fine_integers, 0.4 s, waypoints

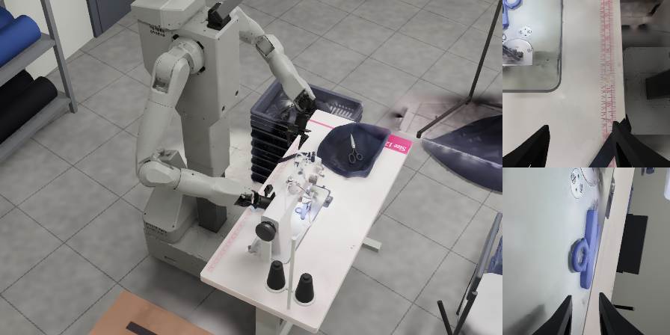R 512 -158 35, 78 47 -41, 36 19 91, 22. L 407 116 146, 1 -57 -82, -100 0 -1, 50. Base. Camera 1236 -1839 2166, -33 61 -72, 88 48 0
51172,-15806,3548,11336,19680,12904,2201,40731,11638,14614,18763,-18789,6023,5004,0,0,0

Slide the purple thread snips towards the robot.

53307,-15611,3792,10830,19751,13317,2282,40745,11675,14589,18801,-18790,6003,5076,-19,-8,-1
